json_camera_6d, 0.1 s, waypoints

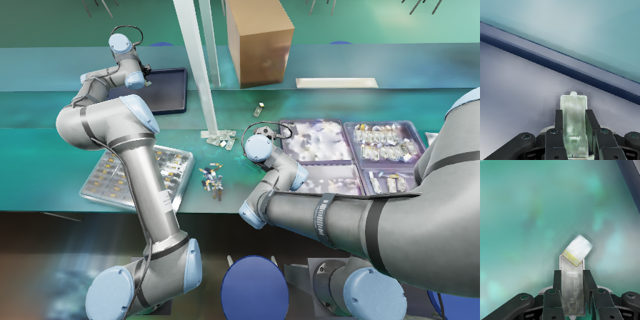R 89 -6 840, 13 9 99, 95 26 -15, 22. L -534 -446 1059, -21 3 98, 88 -43 20, 23. Camera 766, -1 -45 -89
{"right": {"position": [0.089, -0.006, 0.840], "rotation": [0.268, -0.962, 0.050, 0.955, 0.258, -0.149], "gripper": 0.022}, "left": {"position": [-0.534, -0.446, 1.059], "rotation": [-0.429, -0.900, -0.070, 0.877, -0.434, 0.204], "gripper": 0.023}}

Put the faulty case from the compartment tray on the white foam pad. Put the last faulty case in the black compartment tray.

{"right": {"position": [0.089, -0.006, 0.840], "rotation": [0.269, -0.962, 0.050, 0.954, 0.259, -0.149], "gripper": 0.000}, "left": {"position": [-0.534, -0.447, 1.058], "rotation": [-0.430, -0.900, -0.073, 0.877, -0.436, 0.203], "gripper": 0.000}}
